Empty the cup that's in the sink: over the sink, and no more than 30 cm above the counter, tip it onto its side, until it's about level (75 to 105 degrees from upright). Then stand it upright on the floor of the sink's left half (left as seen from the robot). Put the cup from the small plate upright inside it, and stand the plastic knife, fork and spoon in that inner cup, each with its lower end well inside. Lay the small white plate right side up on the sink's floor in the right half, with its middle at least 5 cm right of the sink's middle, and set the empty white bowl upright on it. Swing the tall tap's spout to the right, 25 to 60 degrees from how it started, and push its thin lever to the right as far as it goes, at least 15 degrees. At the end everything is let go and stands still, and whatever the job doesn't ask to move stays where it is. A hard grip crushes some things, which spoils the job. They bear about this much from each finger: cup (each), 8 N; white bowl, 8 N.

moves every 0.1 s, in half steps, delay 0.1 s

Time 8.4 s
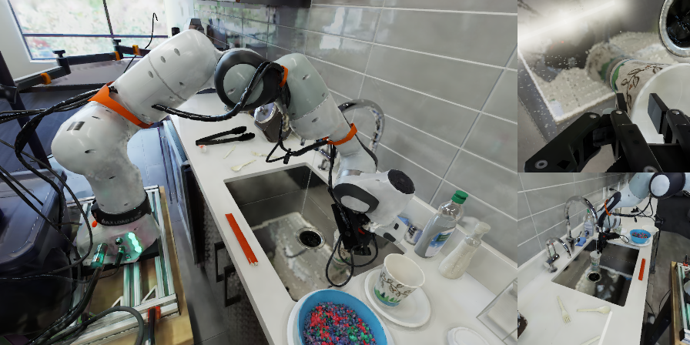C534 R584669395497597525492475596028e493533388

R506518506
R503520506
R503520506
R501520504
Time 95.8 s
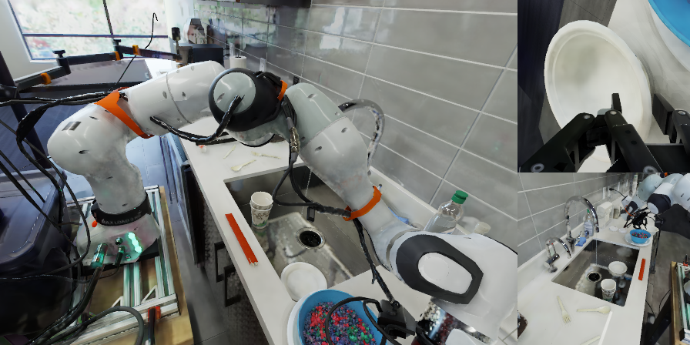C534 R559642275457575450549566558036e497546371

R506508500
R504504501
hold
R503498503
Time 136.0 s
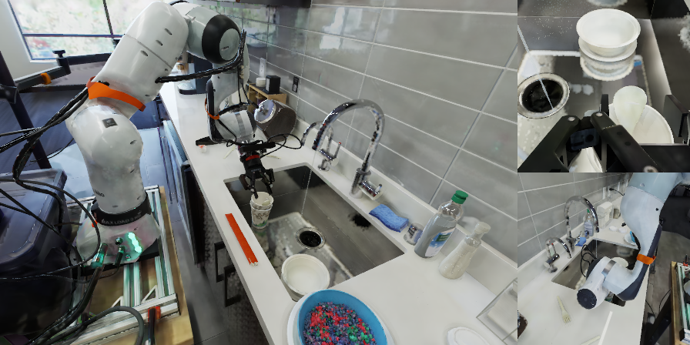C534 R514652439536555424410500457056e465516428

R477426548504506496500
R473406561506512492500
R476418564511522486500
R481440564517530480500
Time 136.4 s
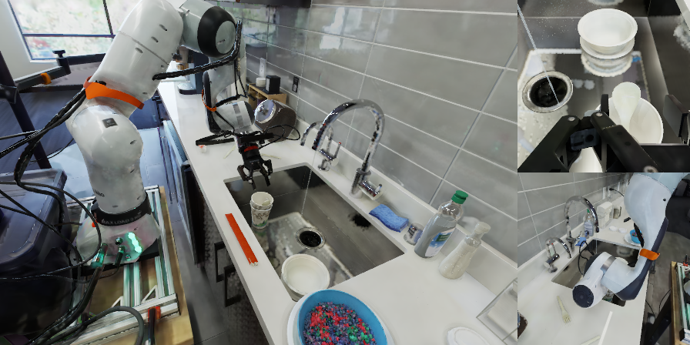C534 R511644446534558426409502459056e462513427

R487466558521538476500
R488484554521544473500
R491492554523546472500
R490494558524546470500
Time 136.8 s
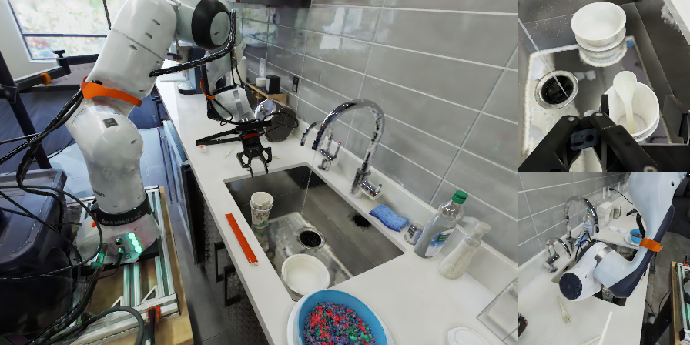C534 R509638454528564428404514475056e459509425

R490494561526546472500
R490496564526544472500
R490496564528544472500
R490496564528544472500
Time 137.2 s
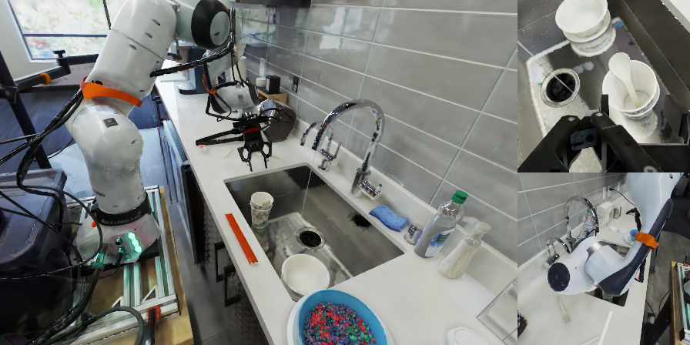C534 R507636461522570432404528498056e459509426

R488494562528546472500
R488492562528546472500
R488492562527546473500
R490494561526546472500
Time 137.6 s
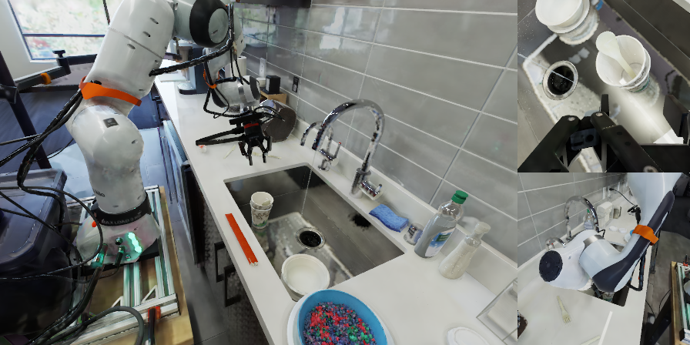C534 R506635469518578440410537522056e458508425

R490494561526546472500
R490496561527546473500
R488494559527546473500
R490494558527546473500
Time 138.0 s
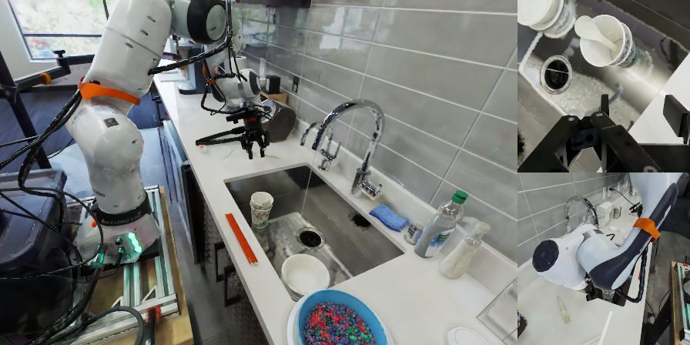C534 R504634478516584449421542545056e456506424

R491492557527546473500
R491494554527546473500
R491494551526546475500
R488496548526546475500
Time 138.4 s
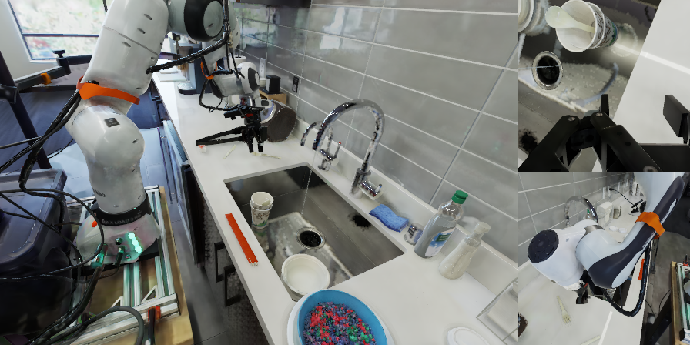C534 R503632487517590459437542566056e455505424

R487496547526546475500
R488496545526546475500
R487496544526546475500
R487496544526548475500
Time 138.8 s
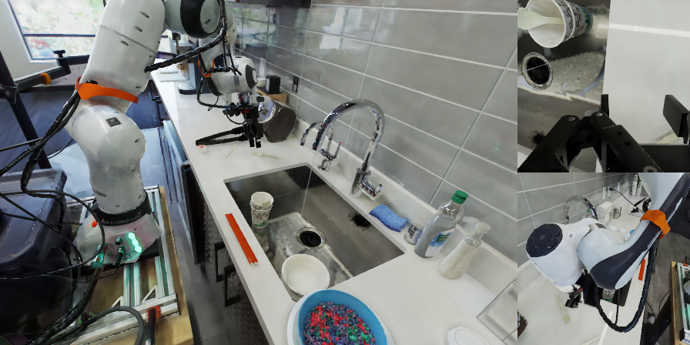C534 R502631496520593469457537582056e453504424

R488496542526546475500
R488496542526546475500
R491496542527546473500
R494494542526546472500
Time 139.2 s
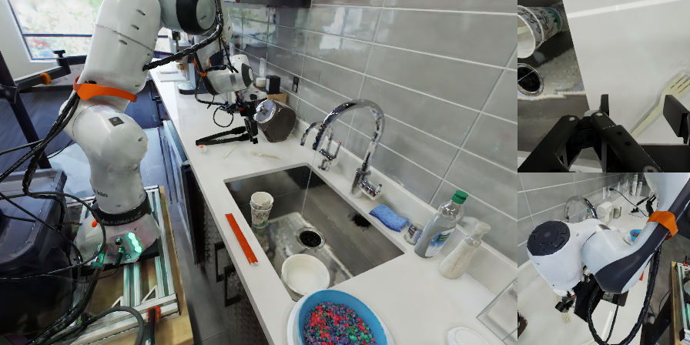C534 R500630504524595478479527594056e450502425

R497494542526544472500
R497494542524544470500
R498500544524544470500
R498504544524544470500
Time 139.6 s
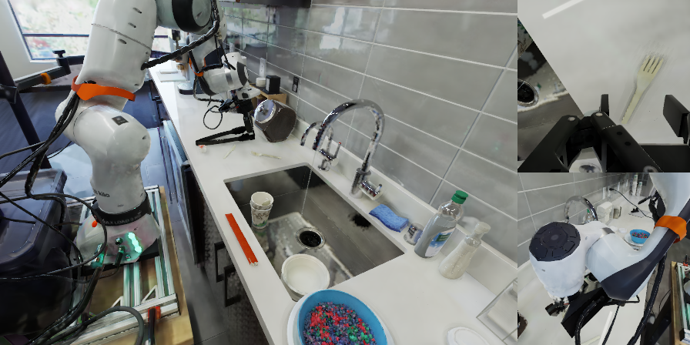C534 R499628512531594486502513599056e447502426

R501522533518532476500
R506536520511522483500
R507546510506514489500
R511550506501510490500
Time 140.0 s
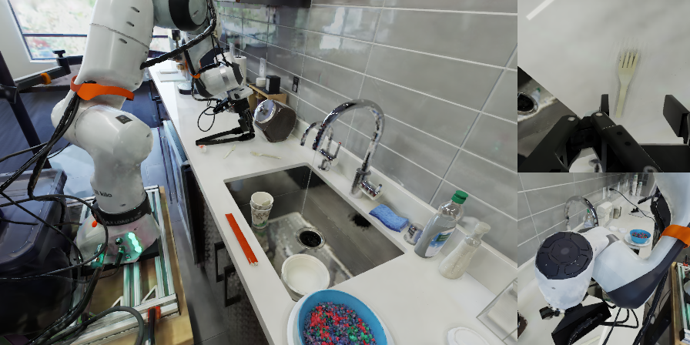C534 R497628517537592491517503598056e444502428

R511548506500508492500
R508544506500508492500
R508542509500506492500
R508540509500506492500
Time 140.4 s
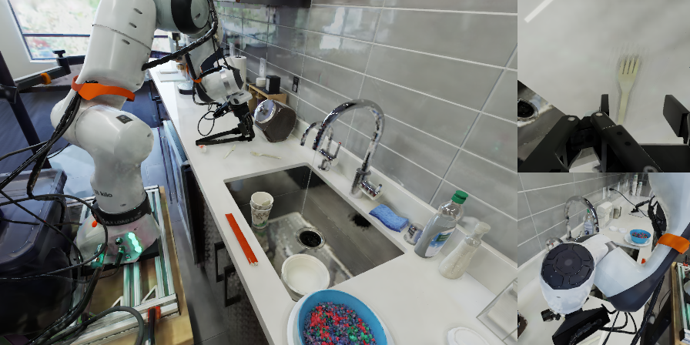C534 R498632517538592491520501598056e445504430

R508538509500506492500
R508532509499506493500
R508526509499504493500
R510522510499504493500
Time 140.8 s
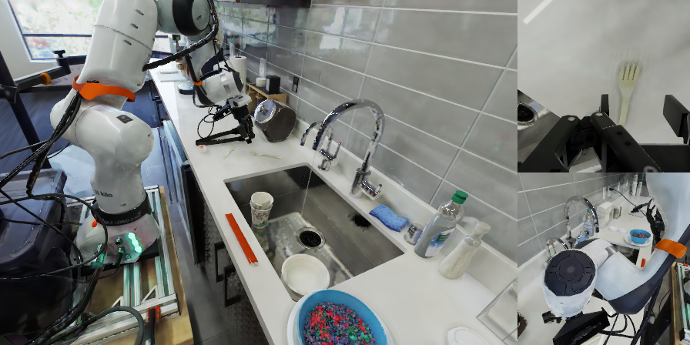C534 R497635517538592492522500598056e445505431

R510520510499504493500
R511520509497504492500
R511520509497502492500
R508518509497502494500
